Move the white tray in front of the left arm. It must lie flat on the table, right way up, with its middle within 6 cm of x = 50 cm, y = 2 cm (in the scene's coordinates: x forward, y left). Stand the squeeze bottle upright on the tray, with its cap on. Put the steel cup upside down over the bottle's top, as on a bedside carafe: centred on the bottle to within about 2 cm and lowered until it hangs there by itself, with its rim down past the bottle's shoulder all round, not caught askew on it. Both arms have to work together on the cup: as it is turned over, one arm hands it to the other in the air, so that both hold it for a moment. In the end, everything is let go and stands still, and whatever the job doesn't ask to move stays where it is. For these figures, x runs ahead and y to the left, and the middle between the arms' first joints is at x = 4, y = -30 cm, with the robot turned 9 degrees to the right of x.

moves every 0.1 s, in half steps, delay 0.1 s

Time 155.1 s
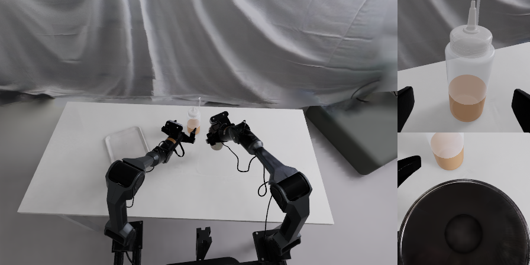C556 R525712391476585547589500545083 L489721410539533586591501459099

R508490501 L505504496
R507490502 L503504497
R507490502 L502504499
R507490502 L503504497
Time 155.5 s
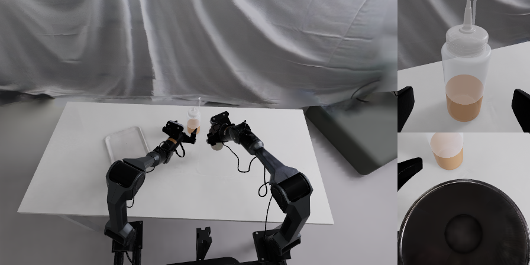C556 R525712391476584548589500545083 L489721409539533586591500458099

R507492502 L502504499
R504496502
hold
hold
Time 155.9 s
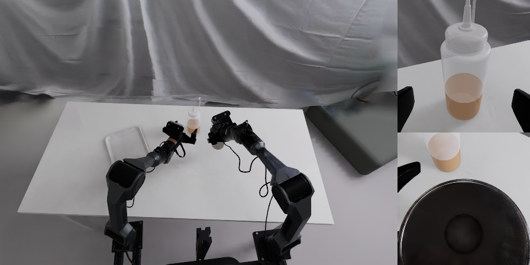C556 R526711392476584549590500544083 L489722409539534586591500459099

hold
L510500518
L519500536
L529504554
L531508563
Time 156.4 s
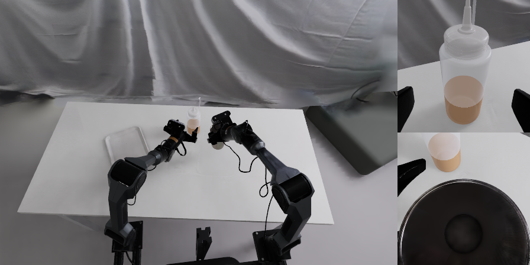C556 R526711392475584549590501544083 L492722413539534586591500459099

L531514563
L530518561
L526520557
L523520553
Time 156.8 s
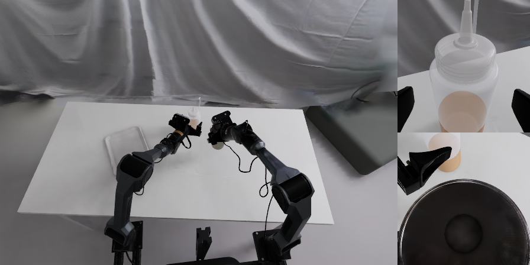C556 R526711392475584549590501544083 L496725422539535585591500459099

L515512534500502500460
L507504518502502499460
L502498509502502499460
L502496506503502500460
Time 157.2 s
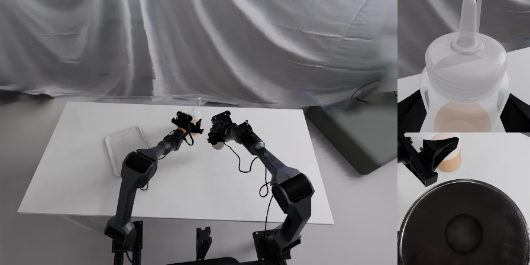C556 R526711392475584549590501544083 L498728426539535585591500458067

L502496506503502500460
L502496506503500500460
L502496506502500499460
L501496504502500499460
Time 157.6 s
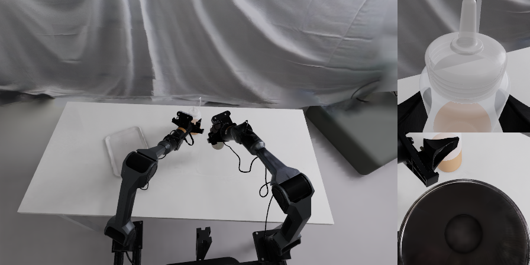C556 R526711392475584549590501544083 L499728427539535585591500458063

L500476503
L500456503
L498438501
L497420500
